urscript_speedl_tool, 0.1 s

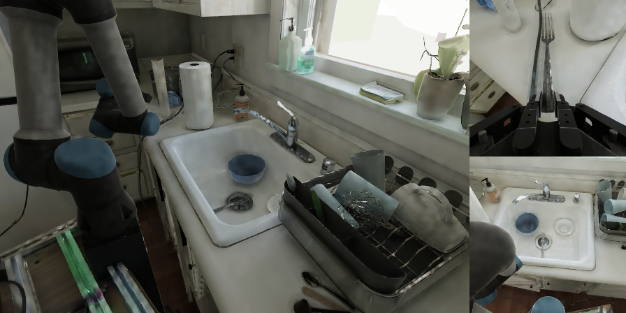R -370 494 1004, 16 80 58, 90 12 -42, 17. Camera 555, 0 54 84, 100 1 0

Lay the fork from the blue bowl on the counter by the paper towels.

speedl(in_tool([0.000, 0.000, 0.000, 0.00, 0.00, 0.00]), a=5)
rq_move(255)
